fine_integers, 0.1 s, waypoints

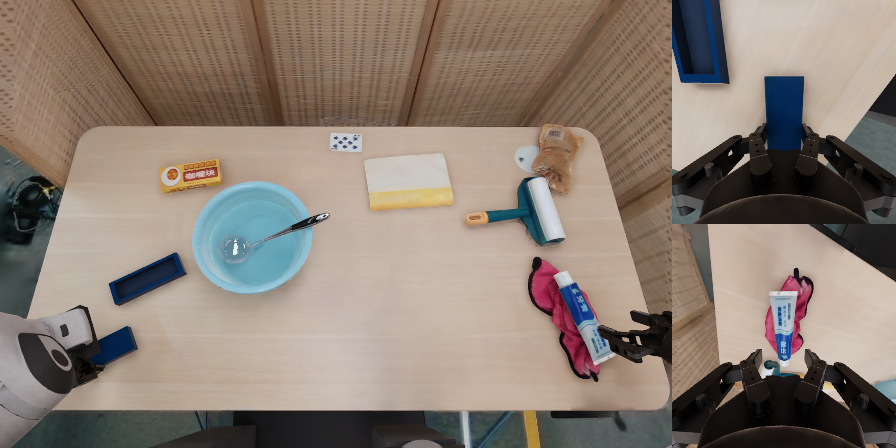R 264 -625 136, 43 15 -89, -34 94 0, 66. L 257 422 21, 0 -1 -100, -90 -44 0, 50. Camera 177 -84 899, 38 -2 -93, -4 -100 0
26443,-62490,13630,-4568,26339,1102,6596,25719,42250,2075,26590,-16678,81,4993

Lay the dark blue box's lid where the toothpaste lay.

26424,-62431,13637,-4469,26324,1118,6633,25723,42383,1866,26621,-16766,45,7380
